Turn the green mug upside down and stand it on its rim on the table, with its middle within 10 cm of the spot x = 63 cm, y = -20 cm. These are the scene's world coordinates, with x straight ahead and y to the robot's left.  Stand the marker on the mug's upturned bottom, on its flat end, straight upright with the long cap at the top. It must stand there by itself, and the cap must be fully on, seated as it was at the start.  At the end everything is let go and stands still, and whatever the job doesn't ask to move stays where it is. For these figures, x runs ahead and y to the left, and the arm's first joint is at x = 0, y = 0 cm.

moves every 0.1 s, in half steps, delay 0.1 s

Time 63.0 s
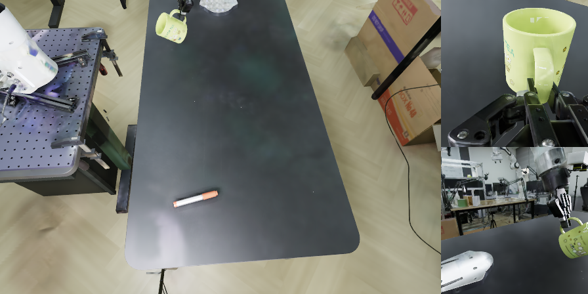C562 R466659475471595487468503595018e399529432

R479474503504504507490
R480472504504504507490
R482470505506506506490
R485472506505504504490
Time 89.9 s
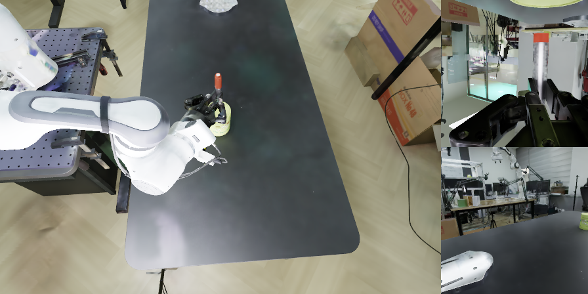C562 R502646371545517588411501545016e366584333

R495504512
R494500501
R494498497
R495498498
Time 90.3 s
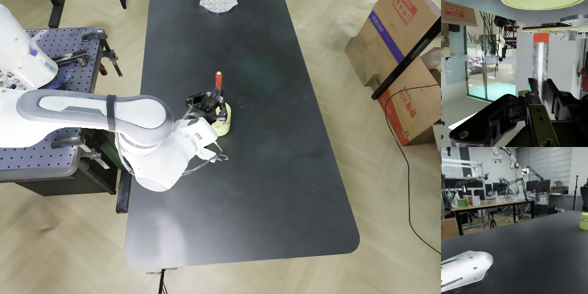C562 R502647373544517588410500545016e367584333

R494498501
R496500505
R497502504
hold
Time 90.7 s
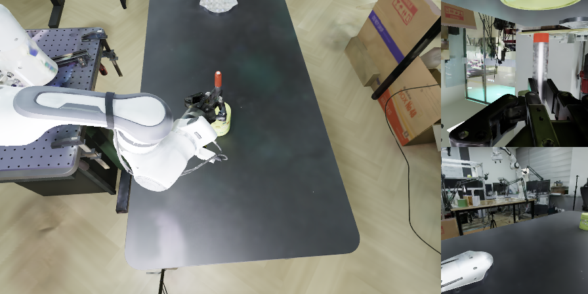C562 R502647373543518588410500544016e367582333

hold
hold
R501496497
R502496499
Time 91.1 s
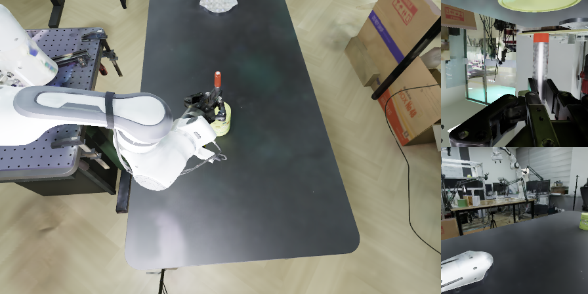C562 R501647373544519588410500545016e367582333

R503496501
R503496501
R503496501
R503500501
R504506500
R504516500
R504526500
R504528500e519506506
R506532499e523504508
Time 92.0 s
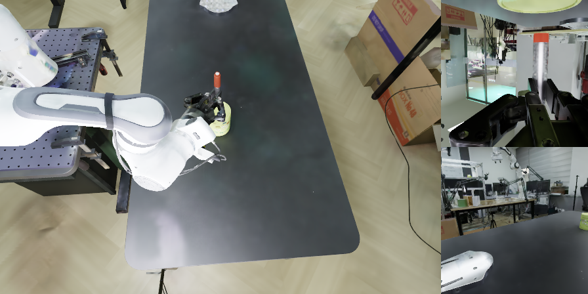C562 R501648373544518588411500545016e367583333

R508532498
R508532498
R511524496
R513522495
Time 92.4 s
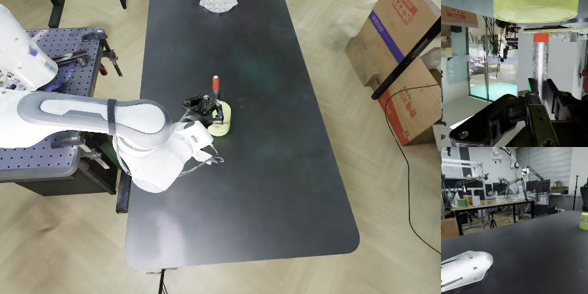C562 R500651374545517588411500546016e367583333

R515522494
R515524494e536496512
R515524494e537494514
R513524495
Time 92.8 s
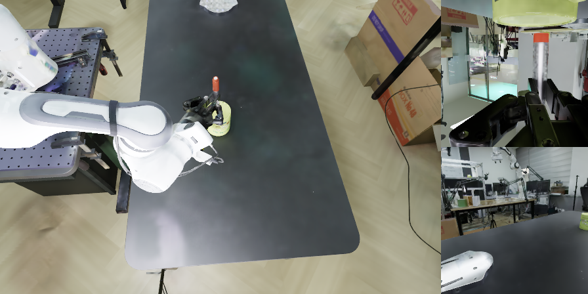C562 R501653374546515587411500546016e368584333

R511518494495494503490
R510510492495494503490
R509506491495494503490
R507506492495494503490
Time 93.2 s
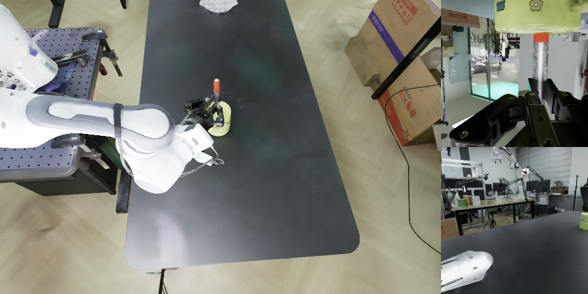C562 R501654374546516587412500547016e369584334

R505506493495494503490
R504506495496494502490
R504504498
hold
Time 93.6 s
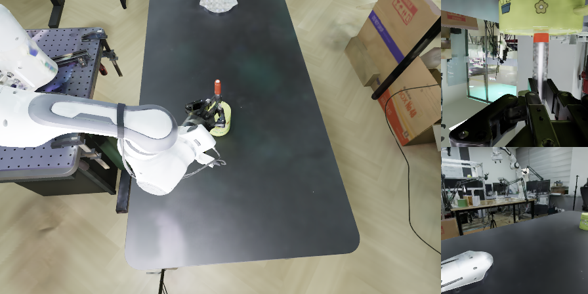C562 R502655373544517588411500545016e371583334

hold
hold
R496502500
R497502499
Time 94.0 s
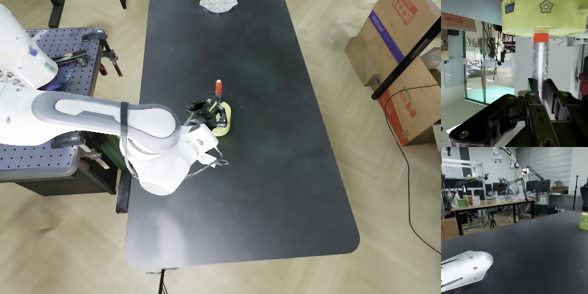C562 R502655373543518588410501544016e373582335

R497502499
R497502499
R497502499
R497502499
hold
R497502499501502502535
R497502499501502502535
R498502501501502502535
R499498503500502500524
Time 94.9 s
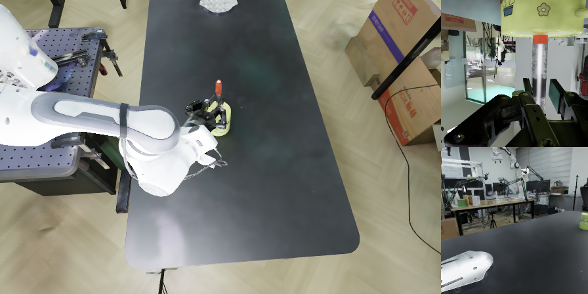C562 R502656372543518588410500544040e372583335

R503494505502500499511
R503494505
R503494505
R503494505
R502494504
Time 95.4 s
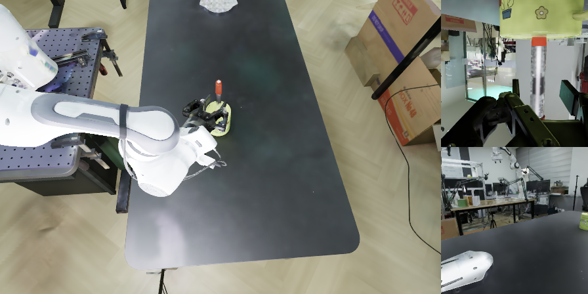C562 R502656373543518588410500544051e372583335

hold
hold
hold
R496500493
